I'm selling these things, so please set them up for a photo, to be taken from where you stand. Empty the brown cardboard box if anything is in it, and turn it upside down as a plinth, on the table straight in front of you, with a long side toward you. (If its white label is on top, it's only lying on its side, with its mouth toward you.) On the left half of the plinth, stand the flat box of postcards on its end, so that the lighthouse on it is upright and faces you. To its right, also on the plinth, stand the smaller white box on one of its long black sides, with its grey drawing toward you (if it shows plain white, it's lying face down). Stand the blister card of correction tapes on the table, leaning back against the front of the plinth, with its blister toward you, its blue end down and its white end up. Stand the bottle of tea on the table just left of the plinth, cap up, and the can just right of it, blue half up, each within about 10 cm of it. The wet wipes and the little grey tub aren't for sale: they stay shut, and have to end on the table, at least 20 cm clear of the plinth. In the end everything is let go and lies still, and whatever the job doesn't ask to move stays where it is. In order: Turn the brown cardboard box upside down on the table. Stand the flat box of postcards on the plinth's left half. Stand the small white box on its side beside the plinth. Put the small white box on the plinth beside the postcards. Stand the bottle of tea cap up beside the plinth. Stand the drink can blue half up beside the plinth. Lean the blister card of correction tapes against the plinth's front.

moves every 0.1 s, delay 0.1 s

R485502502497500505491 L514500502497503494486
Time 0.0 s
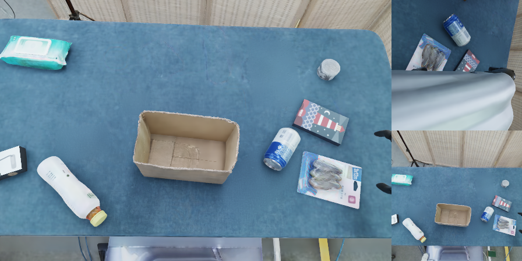C567 R603635292461581543484448584101e620570216 L400639298542578546498450586106e384572220

R471504503495500510491 L529501504495506488486
R473503503496500509500 L526501504496505491500
R474504503495500509492 L526501503496505491493
R468504504494500511492 L531501504494507488492
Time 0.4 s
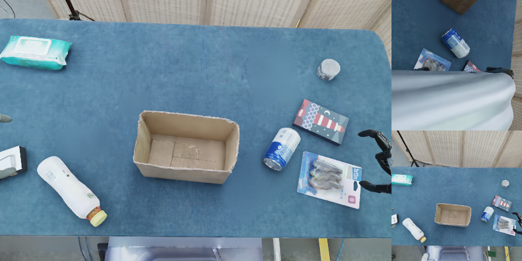C567 R594636293452579539490451587092e620570218 L409639300555574540497455589092e384571223

R473503503495500508500 L525501503495506491500
R474503503495500509492 L525501503496505491493
R469504504494501511491 L531501504495506488492
R473503504496500509500 L526501503496506490500
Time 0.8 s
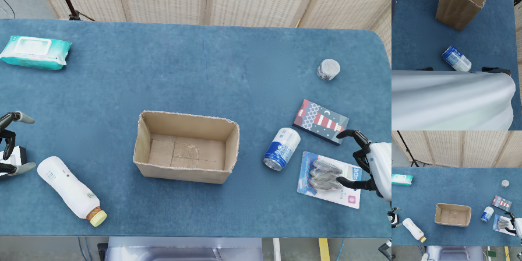C567 R582638295442574533497457590080e620571220 L421639301569566530498461592079e384570227

R473503504496500509492 L526501503495506490492
R469504504494500511492 L531502504494506488492
R472503503495500509500 L526501503496505491500
R473503503495500509492 L527501503496505491492
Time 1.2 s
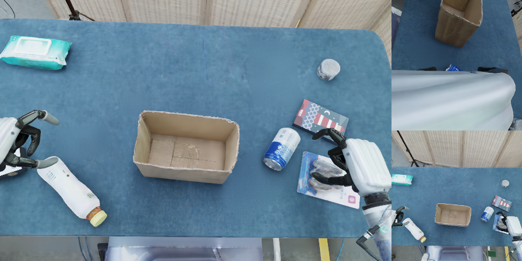C567 R571640296432568528502464593069e619574223 L432639303580556519500468595068e385570231

R468504504494500511491 L532501504494507488492
R472503503496500509500 L527501504496506490500
R474502503496500509492 L524501504496505492492
R473503504495500509492 L526501503495505490492
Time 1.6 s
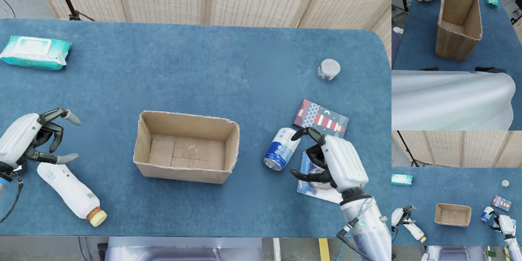C567 R559642297423559524508472596055e617580226 L444640304590543508503476597055e387572236

R473503503496500508500 L526501504496505491500
R484501502498500505500 L515502502498503495500
R488501502498500504491 L512501502499503496492
R487501502497500505491 L513500502498503495491
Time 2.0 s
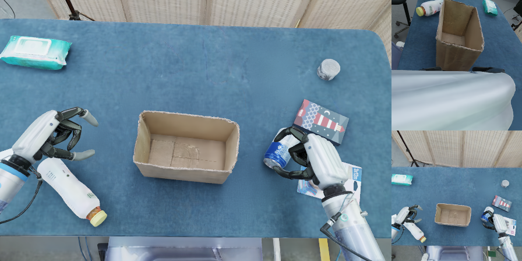C567 R551643298418554521510477597047e616584229 L451640305594534502506479598047e388574240

R486501501497500505500 L514500501498503495500
R489501501498500504500 L511501501498502496500
R491501501 L509501501499502497500
R492500501499500502500 L508500501499502498500
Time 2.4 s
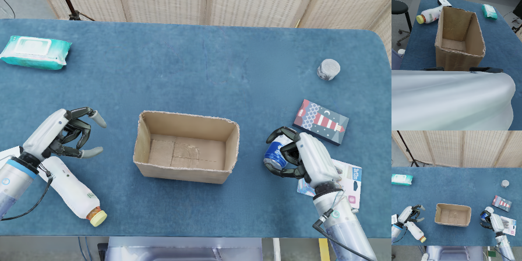C567 R547643299416550519511481597042e615586230 L455640306596528498507481598042e390576242

R492500502499500503500 L507500501499502498500
R492500502499500503500 L508500501499502497500
R493501501 L507501501499501497500
R496500501 L505501501
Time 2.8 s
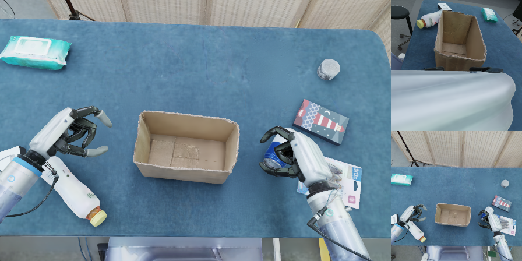C567 R544644299414547519512483598042e614587231 L459640306597524495509482598042e390577243

hold
hold
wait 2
R498513500 L502515500
R497527500 L503530499
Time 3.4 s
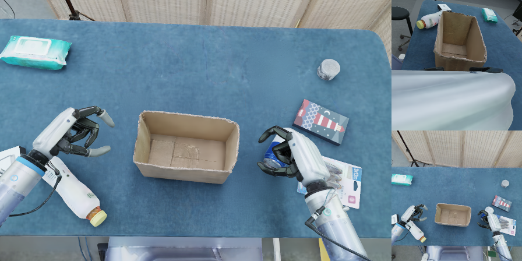C567 R543645299414547519512482598042e612590232 L459642307597524496509482598042e392580243

R496534499 L505535497
R495533499 L505535498
R493531499 L506533498
R494527499 L506530498
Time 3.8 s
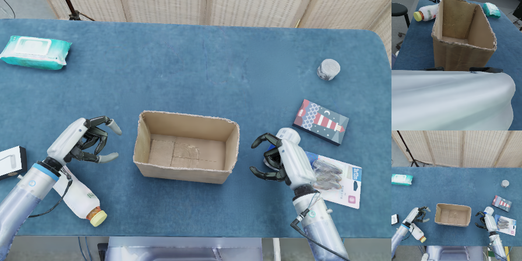C567 R541657300414547519512482598042e609597231 L461655306597524495509482598042e396590243

R496518499 L505519498
R495514500 L505515498
R494513500 L505514498
R493512499 L506513498
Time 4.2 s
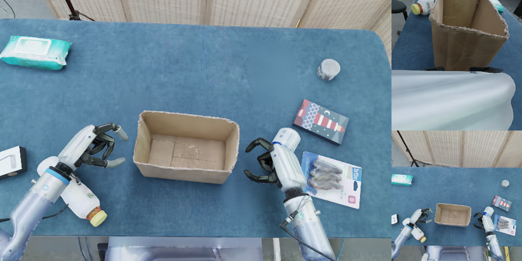C567 R539665300414547519512482598042e605603231 L463664306597524495509482598042e401599243

R495510499 L505510499
R496508500 L504508499
R496507500 L503507498
R496507499 L503507498
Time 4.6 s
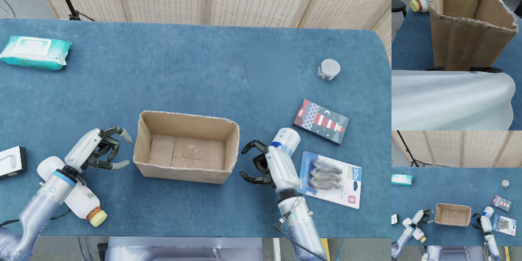C567 R538668300414547519512482598042e602606231 L465667306597524496509483598042e403602242

R496507499 L503507499
R497507500 L504507499
R498504500 L503504499
R499502499 L501501499
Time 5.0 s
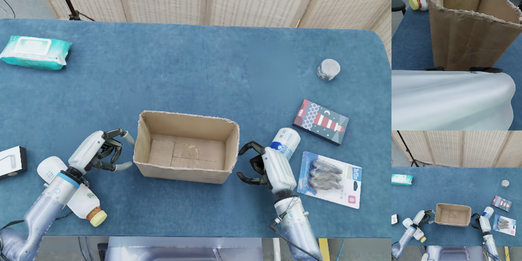C567 R537670300414547519512482598042e601608231 L466670306597524496509483598042e405605242

hold
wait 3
R493501500 L506500499
R487500501 L513500498
R487499502 L514500498
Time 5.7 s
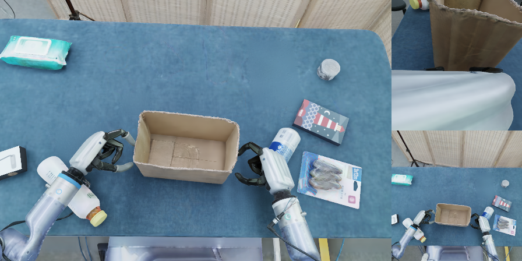C567 R534671300414548518511483598042e599609232 L468670305597525495509482598042e406605242

R490499502 L511500499
R493499501 L508500500
R494499501 L508499499
R495494500497499505500 L506494498497501498500
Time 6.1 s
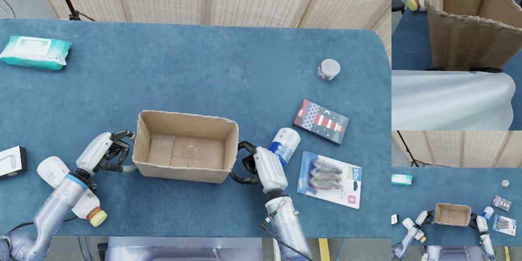C567 R532670301414548520513482598042e599609232 L470670305597525496508482598042e405605243

R494489499495497509500 L505490498494501496500
R493485498492496512500 L504485499490501494500
R493484497489496515500 L504483498487501492500
R492483496488496516500 L503483497486501492500
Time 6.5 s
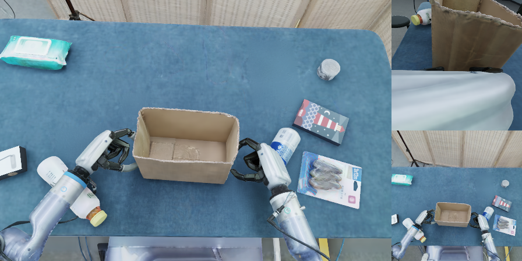C567 R532665301407534515514495599042e603604234 L471665305598516493508495600042e402599245

R492484496488496515500 L503485497486500493500
R492485496488498515500 L504486497486500494500
R493486495488498515500 L504486496487500493500
R492487495488499514500 L503487496487500493500
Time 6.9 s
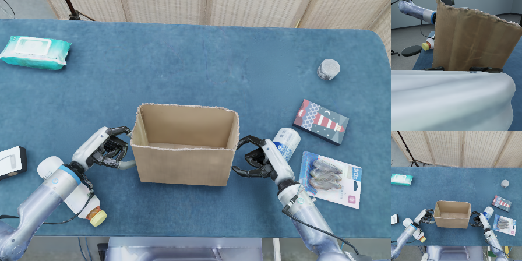C567 R532660300402514510512515598042e608595236 L470660304600505493507515599042e397589248

R492488495488499513500 L504488495486499494500
R492489496488500513500 L504490495486499495500
R492490495488500512500 L504490495486499494500
R492490495488501511500 L504491495487499495500
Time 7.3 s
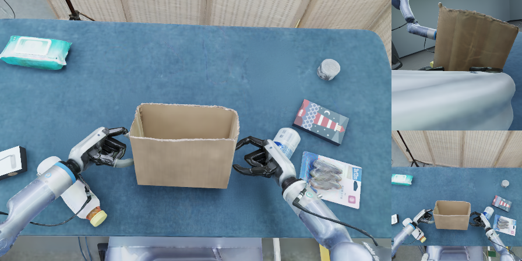C567 R531656300401498512511534593042e611588237 L470656303600496496505534594042e395580250

R493490496488501511500 L505492495487499495500
R493491496488502511500 L505492495487498495500
R492493496488502509500 L504493494487498496500
R492494496487502509500 L504494495486498496500
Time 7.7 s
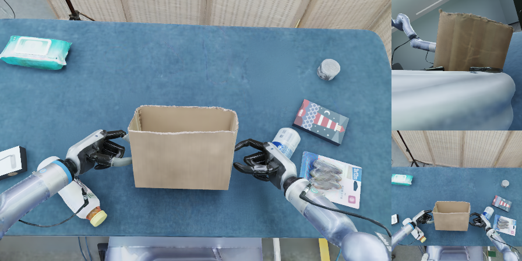C567 R531654299402488518510549586042e612583238 L470654302599490501504549587042e395573252

R492494497487502508500 L505495496487498497500
R493495496487502507500 L505496496487499498500
R493495497488503507500 L505497496487498497500
R493497497488503507500 L505498496487498498500
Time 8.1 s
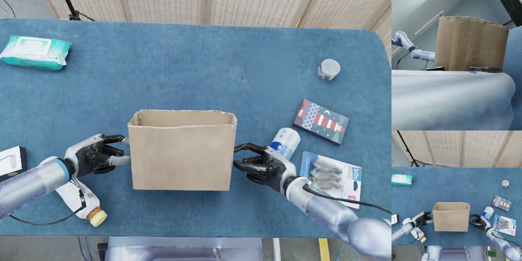C567 R531653299405482527510565575042e612577242 L469653301599487509502565576042e396566254

R493498498487502506500 L505499496487498498500
R493500498487502505500 L505500498487499498500
R493501498487501504500 L505501498487499499500
R493502498487501504500 L505502498488499500500
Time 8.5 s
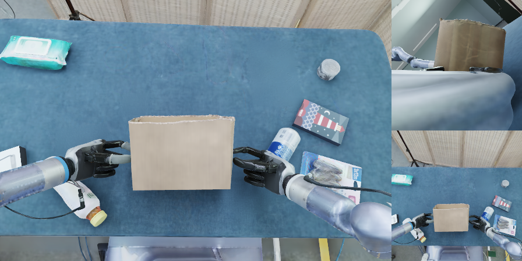C567 R530654299409482538509580559042e609570249 L469654300598488517500580560042e396562255

R493502499487501503500 L505502499487498499500
R493503498487501503500 L504503500487499499500
R493504499487500503500 L504505500487499500500
R493506499487500503500 L504507499486499500500
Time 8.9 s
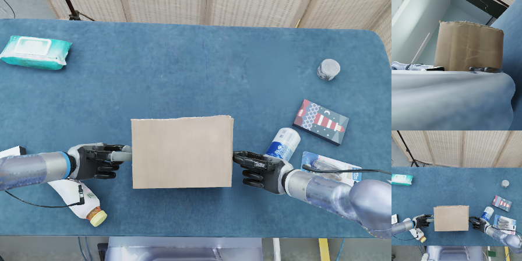C567 R530656300412486545509589545042e605564255 L469656301597491522498589546042e396562255

R493506500487499502500 L504507499486499500500
R493508500486499502500 L505508500487498499500
R494509501486499502500 L505510500487499499500
R494509499489498502500 L505510500488500499500
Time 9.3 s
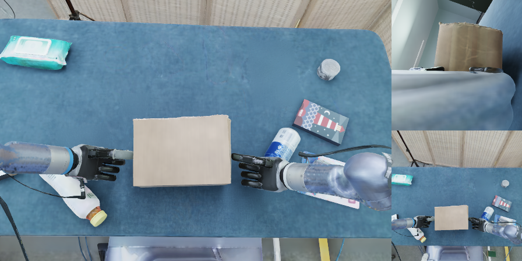C567 R530661302413495549508597524042e596558263 L469661301597497526496597526042e398566256

R494509498491498501500 L505509499490500499500
R494509498495498501500 L506508498495500499500
R494508498 L505508499
R498504496 L500505498
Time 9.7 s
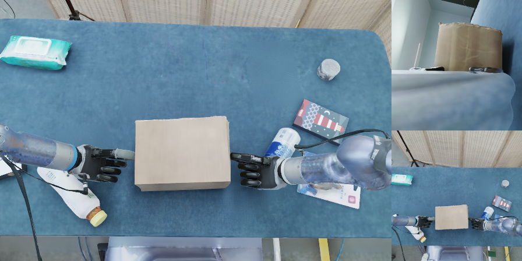C567 R531665302413498548508598518042e591558266 L469664302596499527496598518042e400570258

R502500496 L495501498
R504498498 L493500499
R505499501 L495500500
R505499501 L496500500
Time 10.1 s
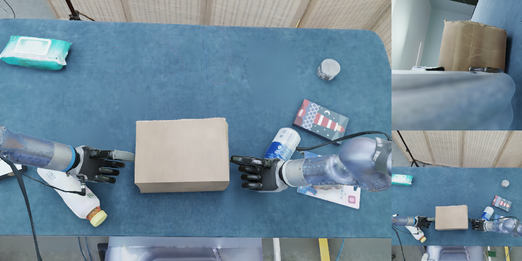C567 R531665301412497547506598517042e593560265 L467665301597498526497598518042e399572257

R506499500 L495499499
R508499501 L493500500
R508500501 L492500499
R505500501 L495500500
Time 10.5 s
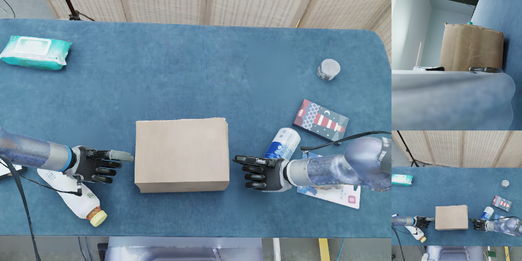C567 R534665301412497547506598517042e594560265 L465665301597498526497598518042e398572256

L498499500
hold
hold
hold
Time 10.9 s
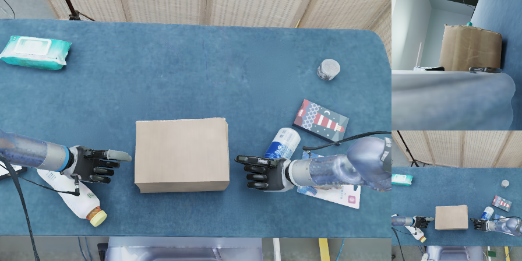C567 R535665301412497547506598517042e595559264 L465665301596498526497598518042e397571256

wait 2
R502496499506497496500 L499501498506502502500
R504493498512494492500 L499501497513503504500
R505492499514493490500 L498502497516503506500
R505493499514493490500 L498501498517503506500
R505493499514493490500 L499501498517505506500
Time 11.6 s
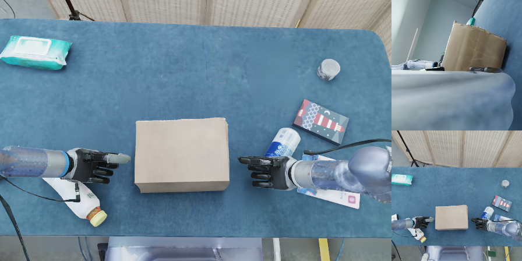C567 R536663300407501537516592536042e596556262 L464665300597500524491593537042e400566258

R504492499514493490500 L500500498517505506500
R504493499514493490500 L499499498517505506500
R504494499514493491500 L498499500517503506500e523501517
R503496500515493491500 L499500500516502504500
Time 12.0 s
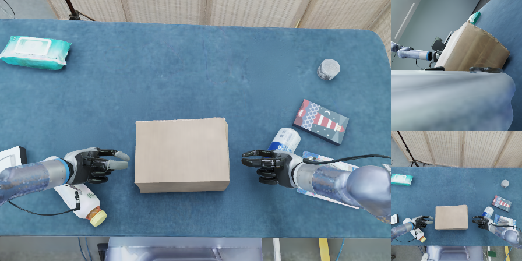C567 R538660300405507529522582554042e597555262 L464666299599503517488581557042e410559268

R502498500515493492500 L500501499515501504500
R500499500514492492500 L499501498515502505500
R500501500514492492500 L499501498515502504500
R499501501515492493500 L499501498516502504500
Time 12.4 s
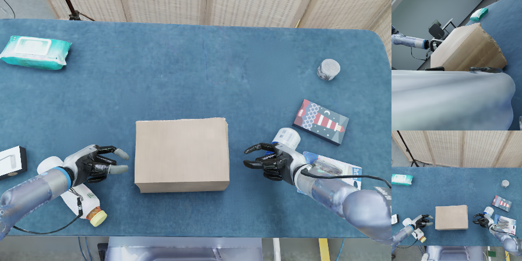C567 R538659301403515518524562575042e599560261 L463666299599508513485563576042e412567269

R499501500515492494500 L500502497515502504500
R499501501515492493500 L501502496515502504500
R500501502515492493500 L501501497516503504500
R499502501515492493500 L501501497516503504500
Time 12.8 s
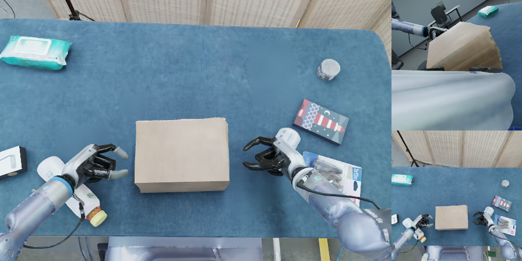C567 R538659302403521511519544588042e600567260 L463666298599511511485545588042e410577267

R499504500514492493500 L501501497516503504500
R498505498514492493500 L502501497515503504500
R498507497515492492500 L502501497515503504500
R497510495515493492500 L502501496516504504500
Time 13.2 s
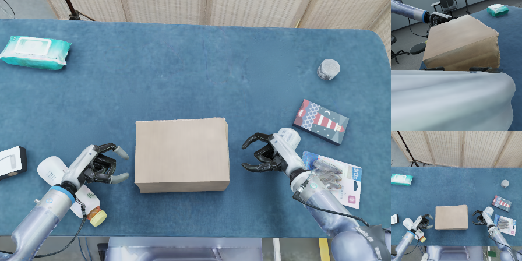C567 R537661302405531504510519598042e600578257 L464667297598516509487520597042e410589261

R496511494515494493500 L502502496516504504500
R496511493514494494500 L502501496514503504500
R497510494512495494500 L502501496512503503500
R497508495509496495500 L501501497510502502500
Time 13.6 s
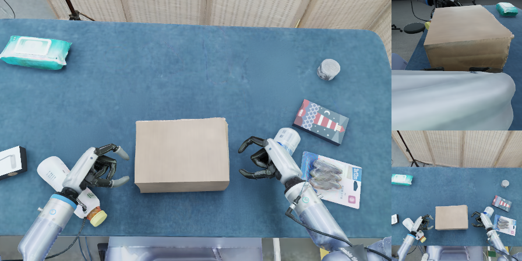C567 R536665299409541503502499600042e599589254 L464667296598521508492499600042e411598256

R498504497505498498500 L501501498505501501500
R498504497505498498500 L502500498504502501500
R498506497507498497500 L501500499507502502500
R498507495507497496500 L501501498508502502500
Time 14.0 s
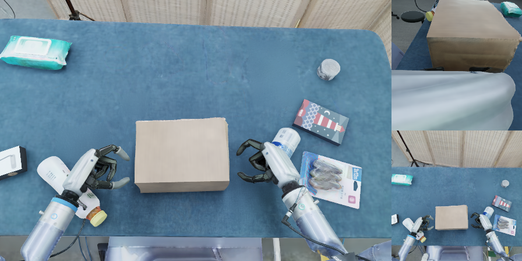C567 R535667298410544503498489599042e598594252 L464668295597522508494490599042e412602253

R498506496507497496500 L502501497508502502500
R498504498505498498500 L502500498505501502500
R499502498 L501500498
hold
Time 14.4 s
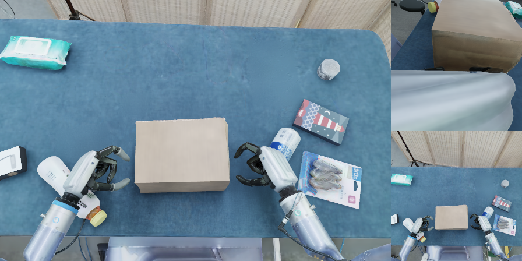C567 R535668298412547504495483598042e596598251 L464668295597524509496483598042e413605251

hold
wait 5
R493500500 L507500500
R487500499 L513500501
R486499500 L514499501
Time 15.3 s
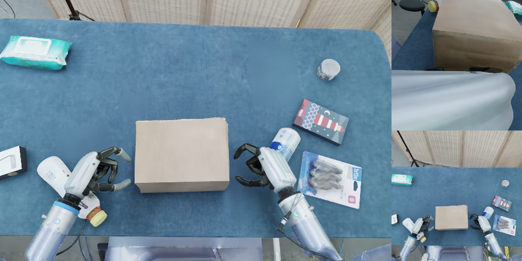C567 R532669297412548504495483598042e595599251 L467668294597524508496483598041e414606251

R489499500 L511499501
R492499501 L508500501
R493499500 L507500501
R494493500496499502500 L505493501497501498500
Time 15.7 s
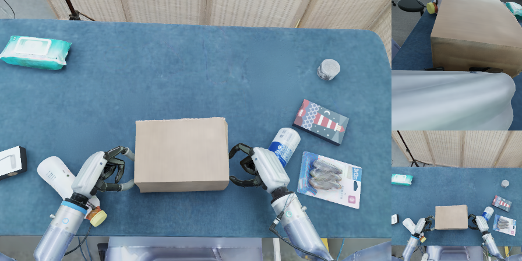C567 R530669297412548505496482598042e595599252 L469668295596525509495482598041e415605253

R494487499492498505500 L505487500493502496500
R494480501488498508500 L504480502489502493500
R494478500485498510500 L504478502485502492500
R493478501484498510500 L504478503484502492500
